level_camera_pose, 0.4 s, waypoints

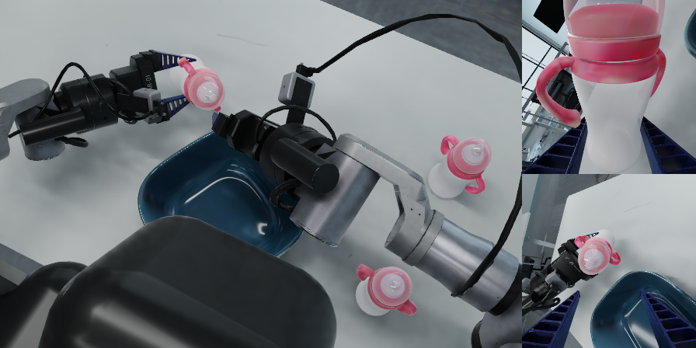R -35 825 353, -43 65 63, 79 61 -9, 80. L -122 927 487, 88 27 39, 10 69 -71, 60. Camera 1037, 0 95 31, 100 0 0
R491706338457565563579561491080 L469732372588527539510569429060

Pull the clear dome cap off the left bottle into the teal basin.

R489706341459564565578562487080 L471732372588528537507571430019
